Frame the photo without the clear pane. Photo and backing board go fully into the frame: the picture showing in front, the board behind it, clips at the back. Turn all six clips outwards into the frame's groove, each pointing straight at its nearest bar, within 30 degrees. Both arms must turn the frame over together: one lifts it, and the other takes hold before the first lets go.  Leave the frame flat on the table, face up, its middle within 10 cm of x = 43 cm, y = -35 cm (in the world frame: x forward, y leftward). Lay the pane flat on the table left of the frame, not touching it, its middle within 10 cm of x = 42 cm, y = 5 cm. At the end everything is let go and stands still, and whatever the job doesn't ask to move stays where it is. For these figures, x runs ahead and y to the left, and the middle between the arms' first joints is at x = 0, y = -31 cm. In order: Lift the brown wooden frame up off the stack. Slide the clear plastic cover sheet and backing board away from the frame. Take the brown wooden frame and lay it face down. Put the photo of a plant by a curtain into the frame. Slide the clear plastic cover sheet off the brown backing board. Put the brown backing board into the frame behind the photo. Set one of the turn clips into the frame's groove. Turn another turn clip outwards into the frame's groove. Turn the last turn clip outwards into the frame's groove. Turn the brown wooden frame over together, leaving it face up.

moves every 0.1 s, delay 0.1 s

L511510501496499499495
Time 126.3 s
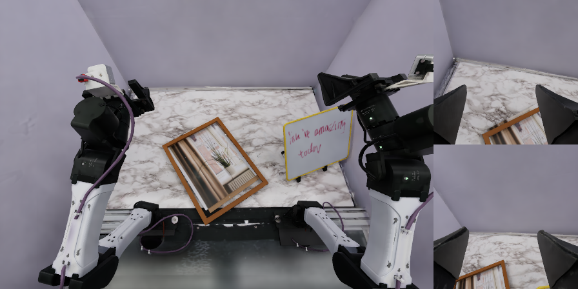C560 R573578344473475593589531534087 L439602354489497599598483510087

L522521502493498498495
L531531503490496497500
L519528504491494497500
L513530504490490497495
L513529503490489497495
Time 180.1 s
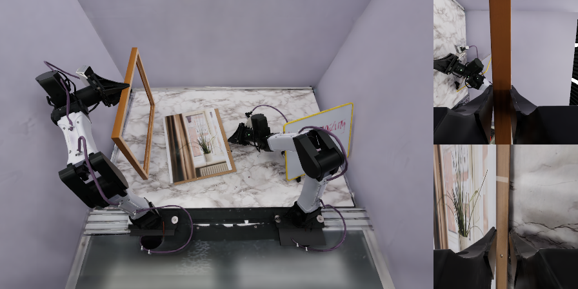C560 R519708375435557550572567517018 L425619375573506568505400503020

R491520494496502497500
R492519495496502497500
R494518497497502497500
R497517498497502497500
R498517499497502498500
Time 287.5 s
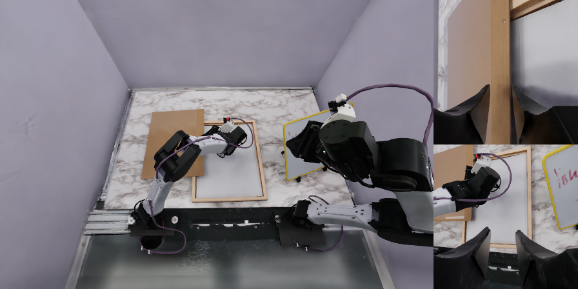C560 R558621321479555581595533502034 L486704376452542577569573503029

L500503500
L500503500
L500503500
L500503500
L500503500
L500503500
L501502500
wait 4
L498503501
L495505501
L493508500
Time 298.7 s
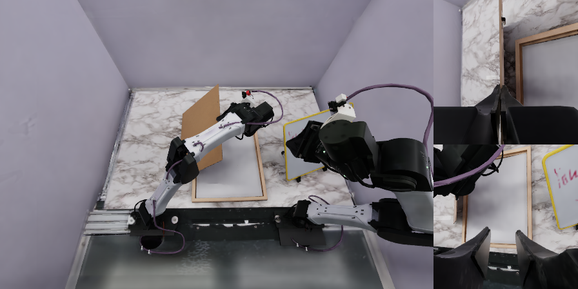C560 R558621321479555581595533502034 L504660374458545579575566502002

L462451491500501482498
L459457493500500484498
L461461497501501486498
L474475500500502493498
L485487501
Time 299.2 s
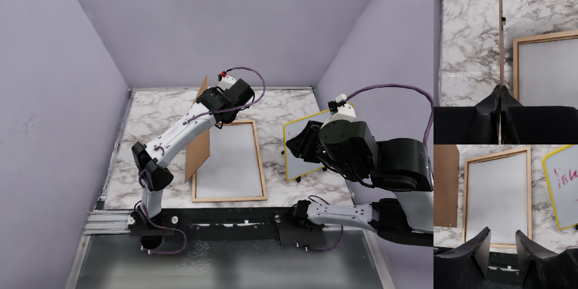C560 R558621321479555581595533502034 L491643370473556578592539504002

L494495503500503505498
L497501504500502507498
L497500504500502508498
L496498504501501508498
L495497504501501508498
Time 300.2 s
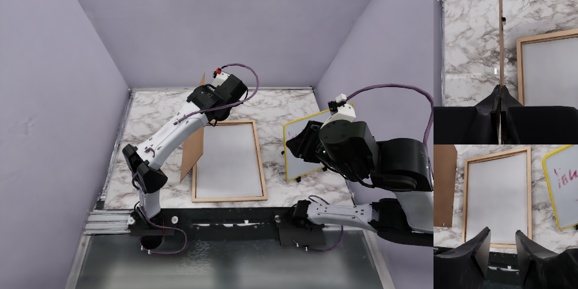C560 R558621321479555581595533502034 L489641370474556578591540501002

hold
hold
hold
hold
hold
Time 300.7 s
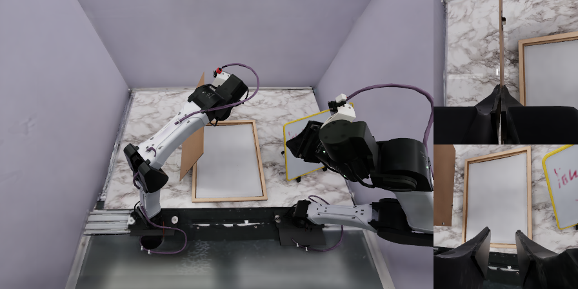C560 R558621321479555581595533502034 L489641371473555579591541502002

hold
L494488497500500497498
L488476495500500494498
L482465492500500492498
L477462489499501490498
L474465485497502489498
L475468482495503487498
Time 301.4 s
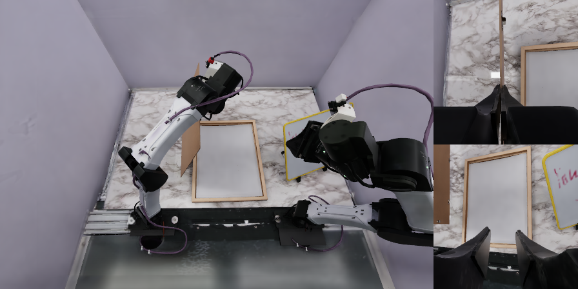C560 R558621321479555581595533502034 L483630371475554580594534507002

L484472479496504483498
L493475479497505479498
L503486479497505477498
L510492480497505475498
L513494481498505473498
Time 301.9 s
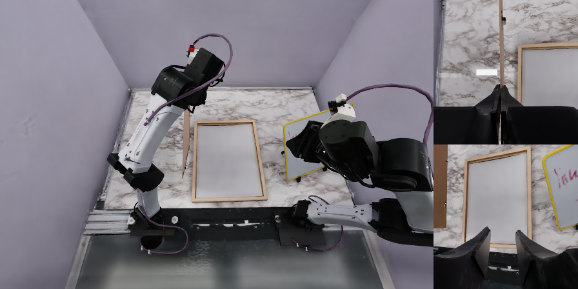C560 R558621321479555581595533502034 L478622367484558580598518506002

L514497482499504472498
L516501484500504470498
L520502488502504469498
L524505490503504467498
L528505492504504466498
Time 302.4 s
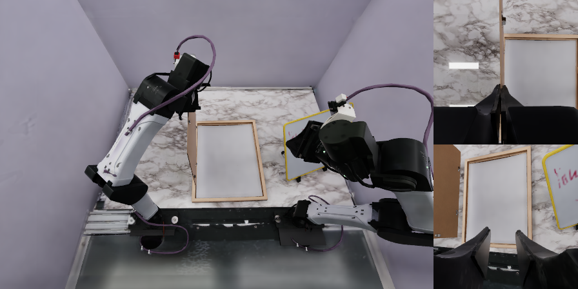C560 R558621321479555581595533502034 L478625360497563578600496507002

L531506494505504465498
L533506495505504465498
L533508496505504465498
L533509496506504464498
L531512496506504464498
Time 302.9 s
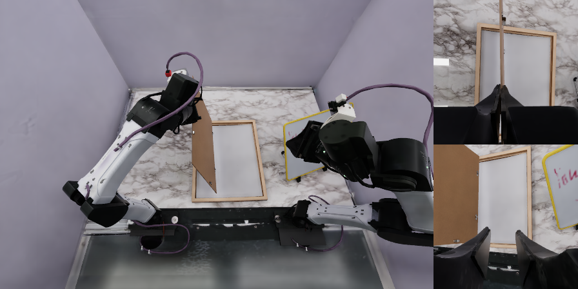C560 R558621321479555581595533502034 L482635356511561578596472508002

L530514495507505463498
L529516496508505463498
L528518496508506463498
L527504499508506468498
L528503499508507470498
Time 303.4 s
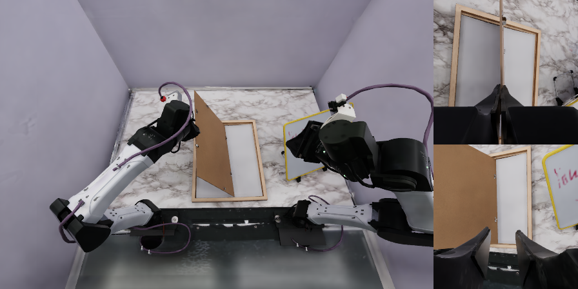C560 R558621321479555581595533502034 L482650352523555581585449511002

L529504499507508471498
L527507497507508472498
L524499497506508476498
L524497496505509478498
L524496496504509479498
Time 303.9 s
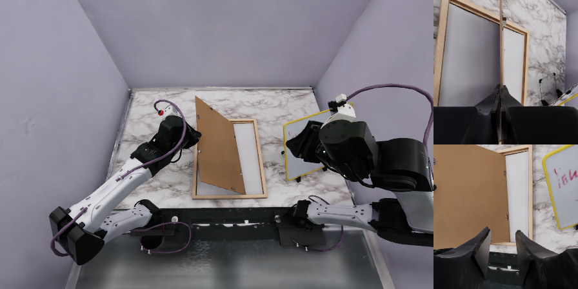C560 R558621321479555581595533502034 L484657352530548582577436509002

L521497495505509480498
L520496494505509481498
L520495494504509482498
L519494494504509483498
L518494494504509484498
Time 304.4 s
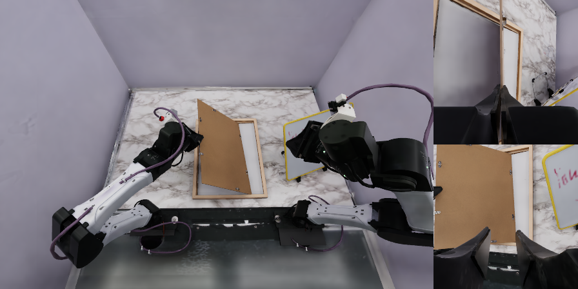C560 R558621321479555581595533502034 L486662352535544583570429508002

L518494493504509484498
L517492493504509485498
L517490493504509487498
L517488494504509488498
L516487493504509489498
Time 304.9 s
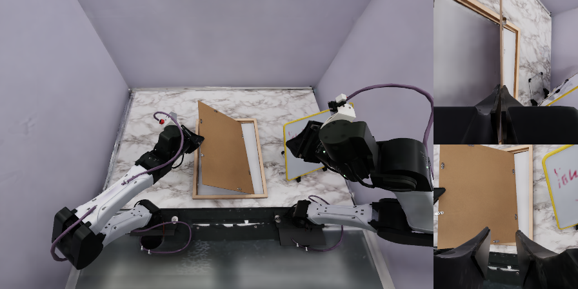C560 R558621321479555581595533502034 L486664352537542583567426508002

L516487493504508489498
L516487493504508489498
L515486494503508490498
L515485495503508491498
L515486496503508492498
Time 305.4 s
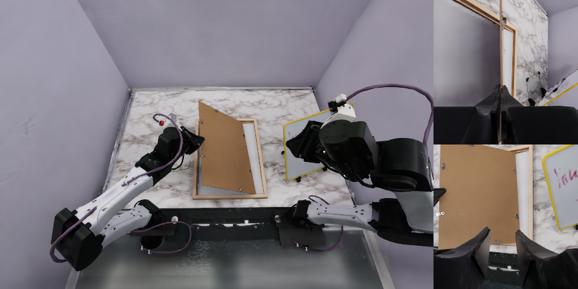C560 R558621321479555581595533502034 L487664351540539583564423506002

L512489496502507494498
L508493497501505496498
L502497499
hold
L497501502
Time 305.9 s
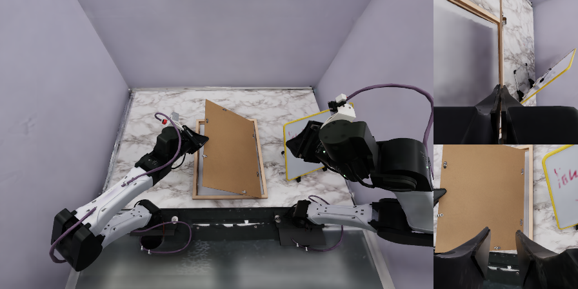C560 R558621321479555581595533502034 L491661349549535580558419500002

L497501502
L497501502
L497501502
L497501502
L498501502
L498501501
L498501501
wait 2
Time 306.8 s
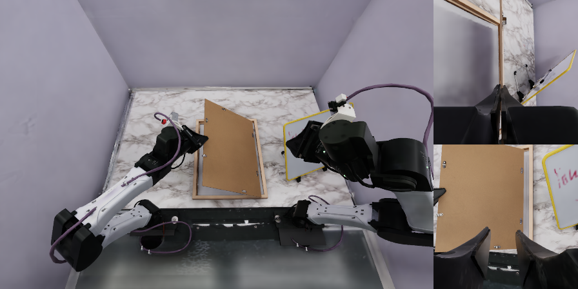C560 R558621321479555581595533502034 L491661350548535581559419500002

hold
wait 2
R490510505499500500500 L493491502500500503498
R480520510498500500500 L485481505499499506498
R471529515497499500500 L479471507499499508498
R473522513497499502500 L486468505500501506498
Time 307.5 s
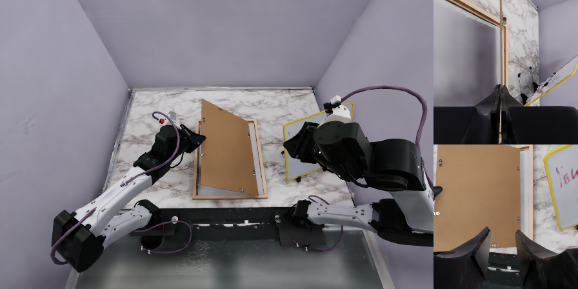C560 R556626322480557580595531501034 L486659352542538582563422504002

R470520514498498503496 L488466502500503506498
R466520515499497504500 L488473499497505508498
R463528518498497502500 L483473500496505510498
R470522515498498502500 L488479500496504508498
R468520516498498503500 L486485500496505508498
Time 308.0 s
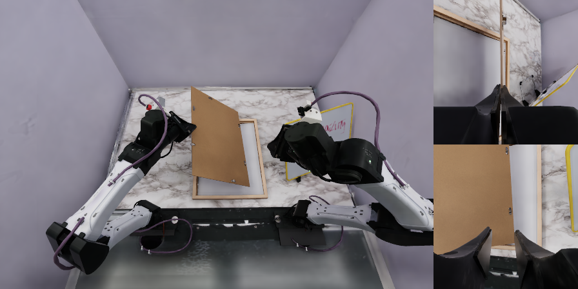C560 R547635326480560577595530501031 L479646355538538584567426504002

R467522516498498503500 L483491499494505510498
R465526517498498503500 L476489500493505511498
R471522514499498502500 L483489500495505509498
R469523515498498503494 L483490498496506509498
R469522516499498503494 L481495496495508509498
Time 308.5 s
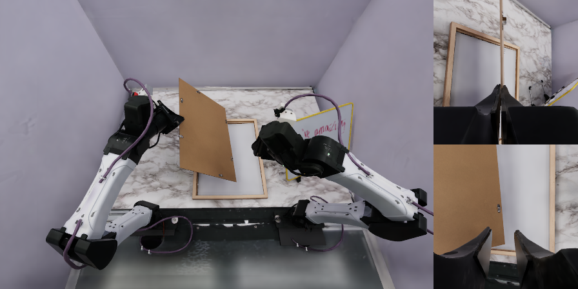C560 R536645332480563575595530501029 L468638358531543585575434506002

R465527518498498503500 L474495498494507510498
R471524515498498502500 L480496499496506508498
R471524515498498503500 L482495497496508508498
R470523516498498503500 L483495496496509508498
R466528518498498503500 L477492498495509509498
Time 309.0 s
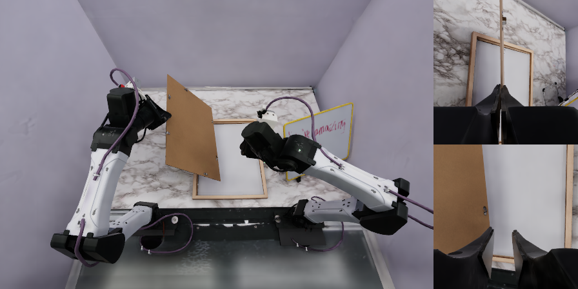C560 R527653336479565573595530501025 L457636359526547584581441508002

R472525514498498502500 L482494499496507507498
R472526514498498502495 L483495498496508508498
R471524515498499503495 L483497497495509507498
R466527518498499503500 L477494498494508508498
R472524515498499502500 L482496498495507506498
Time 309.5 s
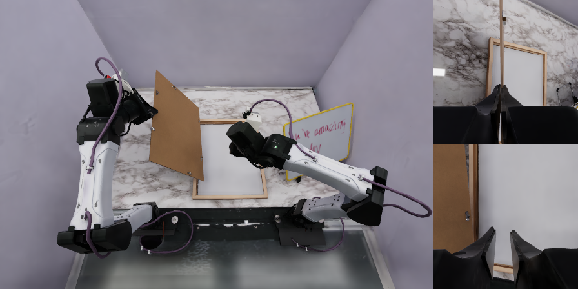C560 R517663341478567571595530501021 L445631361521550584586450508002

R472523515498499503500 L484496497495508507498
R471520516498499504500 L484497496495509507498
R466524519498499505500 L477495498494508507498
R471519516498499504500 L483497499495508506498
R469515516499499506495 L495502497495508503498
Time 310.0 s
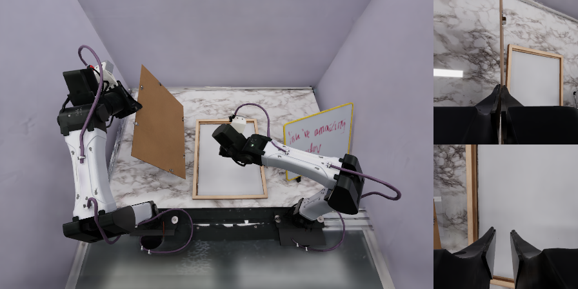C560 R508677346479571567596527501021 L432627362514553584591460509002

R466511518500500507495 L508507494495509500498
R462513521500500508500 L513507494495509497498
R462522520499500506500 L512505495496507497498
R464527517499500506500 L511504496496507497498
R469520514500500507500 L510504496496506497498
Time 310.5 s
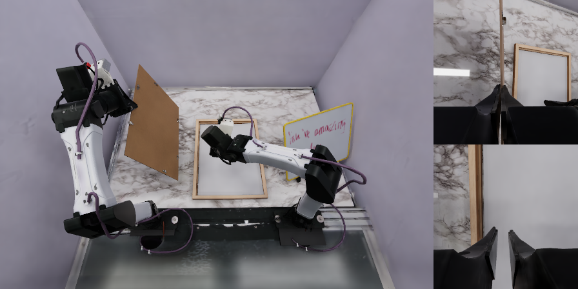C560 R498688350479573565597526502016 L430627362515554583593464508002

R470518512501501507500 L509503497497505497498
R472515510502501508500 L507503498498504498498
R472514510502501507500 L505502499499502498498
R478508509502501507500 L502501500
R480505507502501506500 L501500501
